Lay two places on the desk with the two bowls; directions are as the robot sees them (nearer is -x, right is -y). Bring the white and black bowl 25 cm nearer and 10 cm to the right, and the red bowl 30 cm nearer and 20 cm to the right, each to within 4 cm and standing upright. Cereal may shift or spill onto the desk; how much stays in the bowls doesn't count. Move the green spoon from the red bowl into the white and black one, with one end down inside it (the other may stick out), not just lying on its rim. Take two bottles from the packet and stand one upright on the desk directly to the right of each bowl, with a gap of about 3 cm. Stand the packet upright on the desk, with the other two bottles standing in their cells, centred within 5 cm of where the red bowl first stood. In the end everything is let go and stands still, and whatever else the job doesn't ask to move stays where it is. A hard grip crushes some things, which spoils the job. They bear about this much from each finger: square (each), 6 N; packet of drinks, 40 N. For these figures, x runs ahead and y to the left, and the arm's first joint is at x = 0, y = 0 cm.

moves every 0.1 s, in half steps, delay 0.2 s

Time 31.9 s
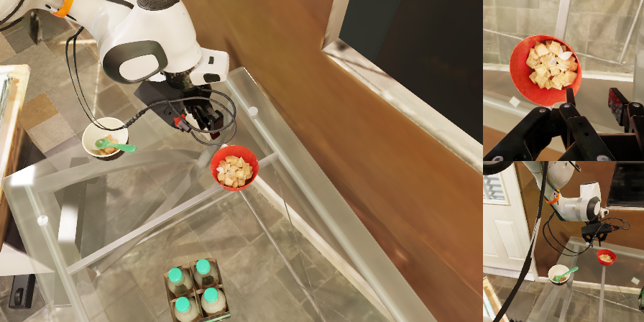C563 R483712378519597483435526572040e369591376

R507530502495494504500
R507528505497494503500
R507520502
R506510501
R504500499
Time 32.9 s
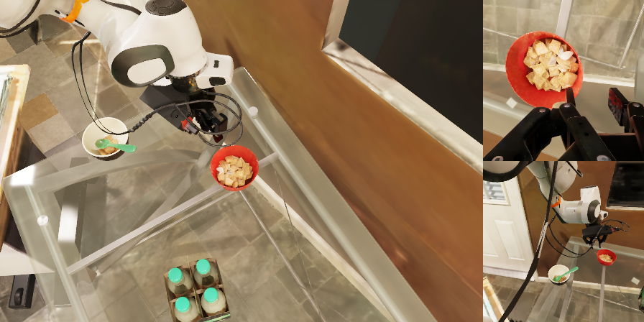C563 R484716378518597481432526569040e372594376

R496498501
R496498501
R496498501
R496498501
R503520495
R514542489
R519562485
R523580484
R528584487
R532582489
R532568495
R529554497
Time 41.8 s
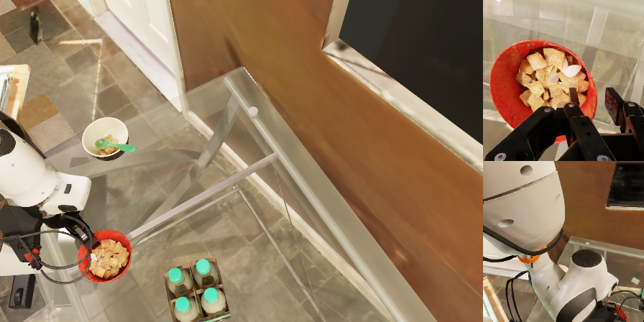C563 R417733319518597482433526570034e347581361

R524376501502506506500
R556386490506512508511
R584402480509516508511
R610418470515518509509
R624432465516520507500
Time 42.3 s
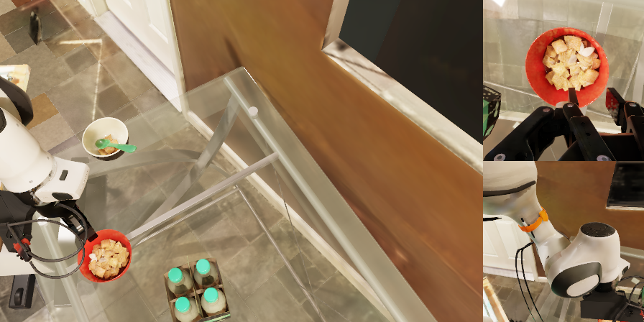C563 R422714318516597481437525574040e337575369

R624448471518520506500
R620464479518520506500
R615478486519520508500
R614486487519518508500
R616488487519518505500
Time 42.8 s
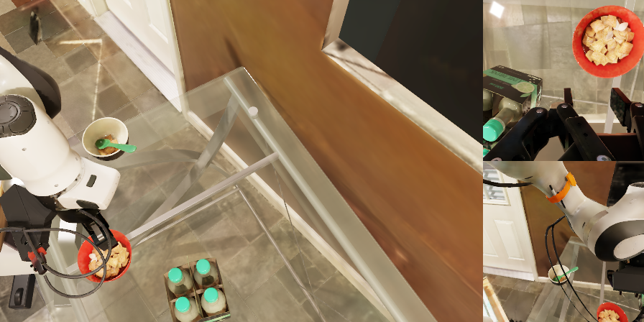C563 R439697309509598484446519582044e341577367

R618492486519518505500
R619496485519518505500
R621500483519518505500
R621506483519518505500
R621512483518518506500
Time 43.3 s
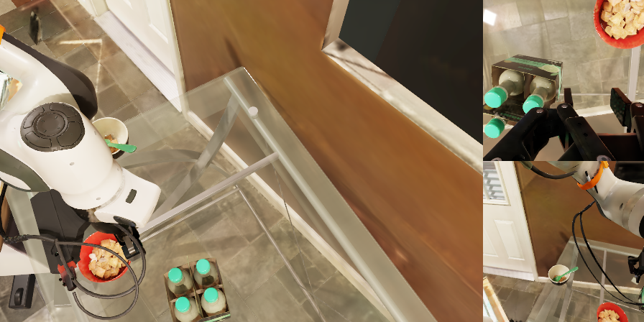C563 R455690304505599489455513589044e351583360

R615518483518516506500
R608522486517514504500
R596526491515510503500
R578528498513508503500
R568528501513506503500
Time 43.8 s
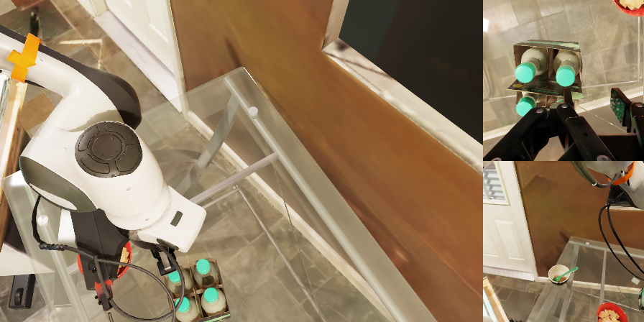C563 R469687299502600493463507593044e361592353

R559528506513506503500
R556526508511506501500
R552528509511504501500
R549528512510504502500
R544530513510504502500
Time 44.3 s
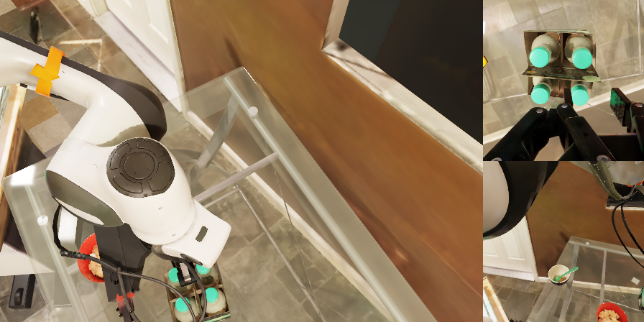C563 R477686296501600495467505594044e369600350

R544530513510504502500
R541530515508502501500
R534530516508502501500
R528532518508500501500
R524530519508500501500
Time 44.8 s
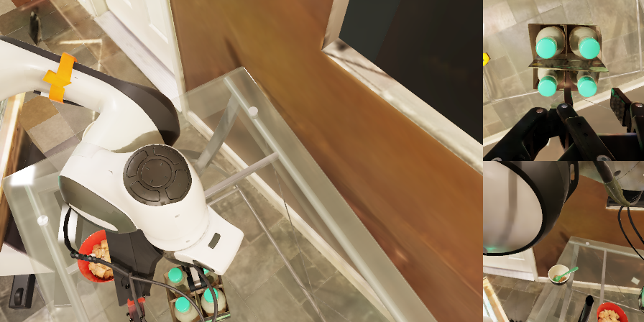C563 R480686295500600496469504595044e372605348

R522530521508500501500
R521530522508500501500
R520528518506500501500
R515520511
R508508504
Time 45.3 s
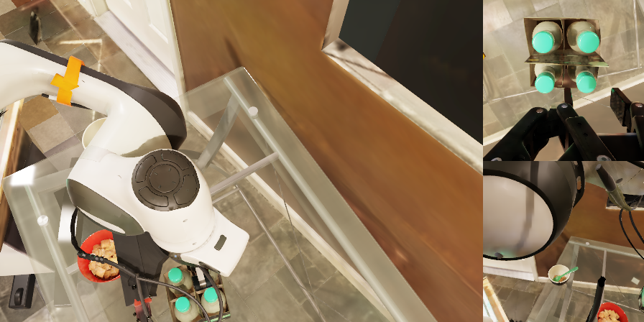C563 R482688296500600499470501595044e374607348

hold
R497494497
R495494497
R494496499
R494498502
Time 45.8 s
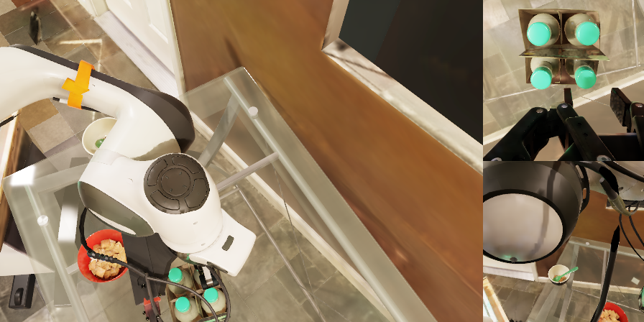C563 R484690297500600499470500595044e376609348

R494500502
R494500502
R494500502
R494500502
R494500502
R494528499
R495558497
R497574497
R505582493
R508570494
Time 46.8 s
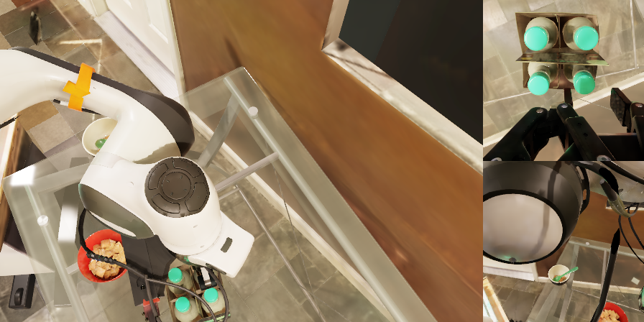C563 R482695298498600500470499595044e376610348

R511556494
R509534495
R509518495
R511508494
R511504494
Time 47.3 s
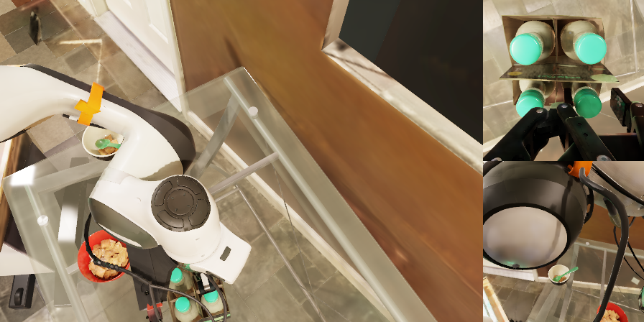C563 R482704298497600501470498595044e377611347

R509504492
R509504492
R509504492499498496460
R506506495499498496460
R506506498500498497460
R503504500499500498469
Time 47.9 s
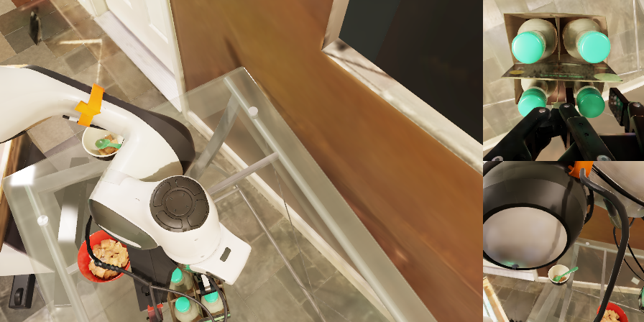C563 R482704297499600500469499595036e376611347

R500464503500500500474
R497422505500500500474
R497382505500500500474
R494348505
R492334506
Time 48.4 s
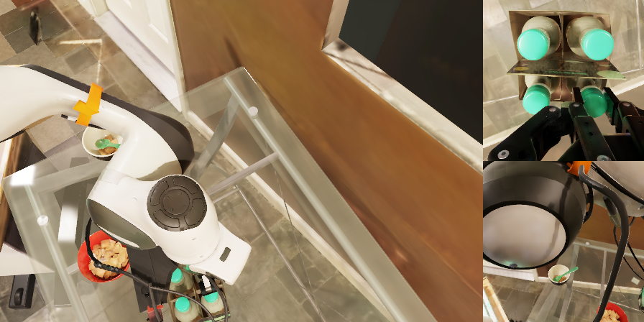C563 R483700297501600499469501595026e376610348

R495336507
R496344508
R499350508
R498354510500500500490
R498354510499500496490e505498509
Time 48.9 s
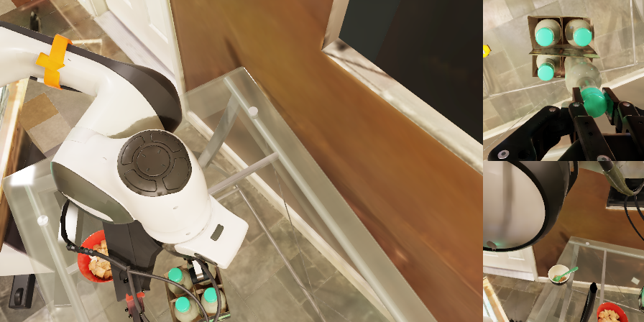C563 R482672297501600499469501595026e373604350

R489362515
R478370521497500497490
R459416539501500504490
R446460554503500510490
R431504564505500512490
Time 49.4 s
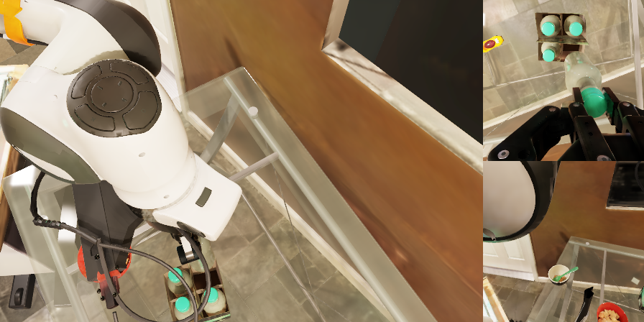C563 R481650299505600498469503595026e370600352

R421530568503502510490
R418540567501504507490
R412540567499504506490
R408538565500506503490
R410534564498506501490
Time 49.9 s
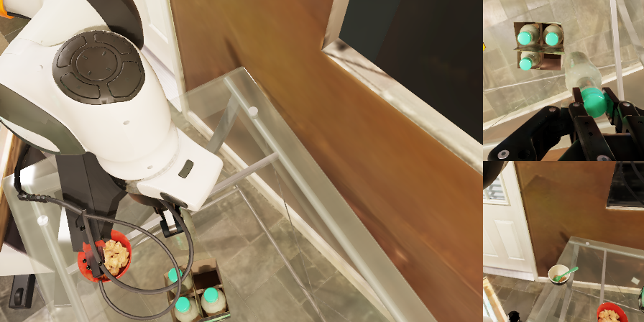C563 R473654308501600501467500594026e363592357

R410534564497506500490
R411534565497506500490
R416532564497506500490
R418532564499506498490
R422530566497506497490
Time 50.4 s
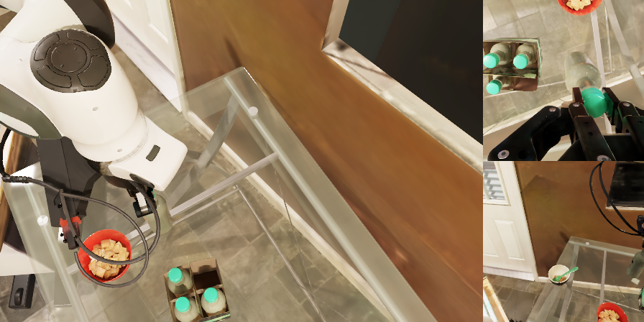C563 R460664318499600501466499594026e351581365

R428528567497506497490
R429528568496506498490
R432528569496504498490
R435526566497504497490
R437526568496504495490
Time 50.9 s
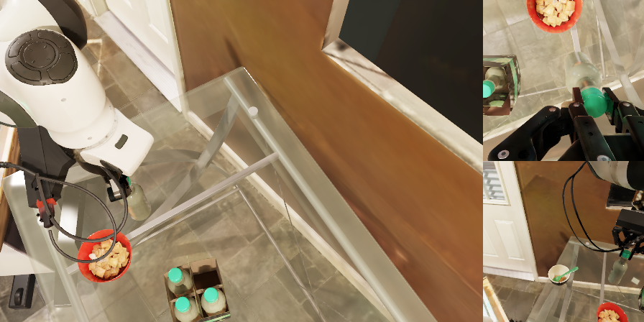C563 R447674329498600502467498594026e340576372

R438524566496504495490
R438524566495504497490
R438522566495504497490
R441522567496504495490
R442522565496504495490
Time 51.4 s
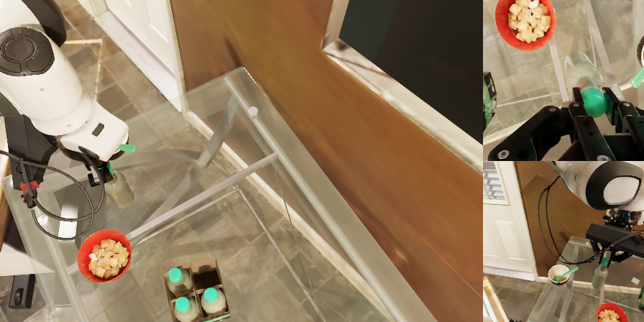C563 R434684339498600501467498595026e332573378

R446526563497504497490
R450530559
R456528554496502495490
R470516543496502495490
R484514531496502495490
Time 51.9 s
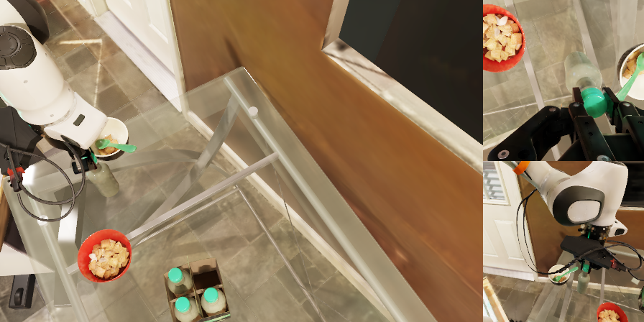C563 R422694349498600502468498595026e325571384

R499512521496504495490
R507512515496504495490
R511510514
R514508514
R519506513
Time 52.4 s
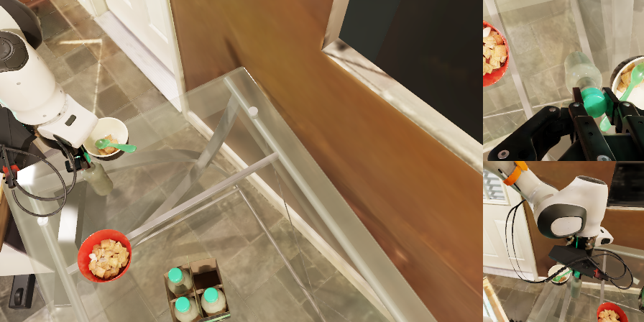C563 R417701353499600501468499595026e322571385

R521504513
R521504513
R521504513
R523502512
R523496512
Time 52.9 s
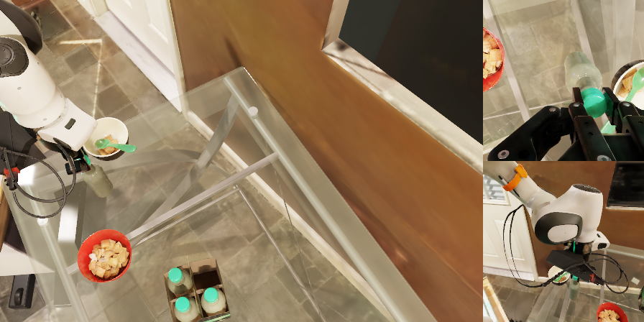C563 R416705354499600501469499595026e324571385

R522496511
R522496511
R522496511
R522496511
R519496510
R516496507
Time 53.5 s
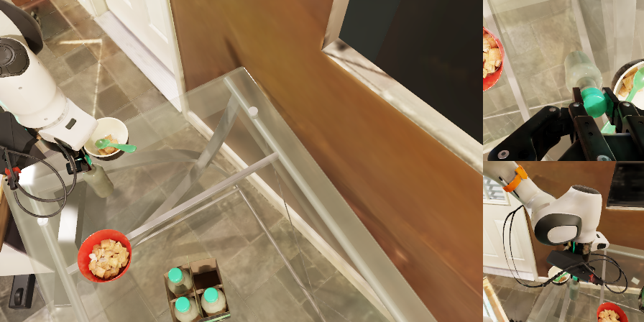C563 R416705354500600500469500595026e324571385

R513496503
R509496498
R505496496
R501496494
R499496496
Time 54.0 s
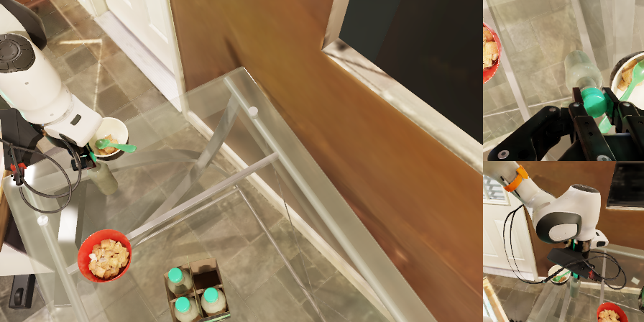C563 R418705356501600500470500595026e325572384

R496496495
R496496495
R495496497
R495496497
R496496498
